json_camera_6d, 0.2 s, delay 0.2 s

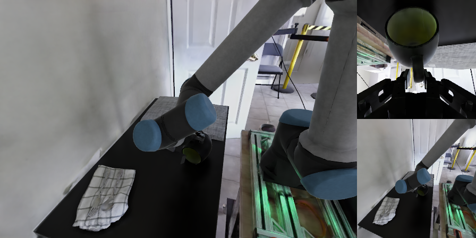R 64 54 662, 48 5 87, -83 -28 48, 26. Camera 533, -3 -84 -54
{"arm": {"position": [0.064, 0.054, 0.662], "rotation": [-0.271, 0.958, 0.094, -0.833, -0.282, 0.475], "gripper": 0.026}}

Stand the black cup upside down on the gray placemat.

{"arm": {"position": [0.062, 0.053, 0.658], "rotation": [-0.478, 0.808, -0.344, -0.829, -0.286, 0.480], "gripper": 0.026}}
